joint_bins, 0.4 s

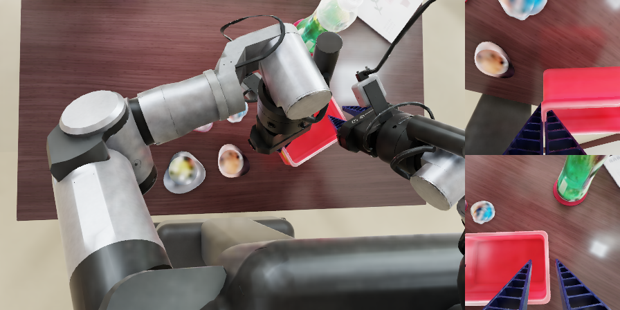R joints 5 -35 25 -140 -19 79 -79, 270 -148 103, 45 26 -85, 50 -87 0, 35. L joints -48 23 -55 -97 65 90 -11, 202 -32 82, -28 -21 -94, 50 -86 4, 5. Camera 143 212 865, 6 -18 -98, -2 -98 18

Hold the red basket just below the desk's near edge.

128 128 128 128 128 128 128 85 126 129 130 124 130 131 125 0
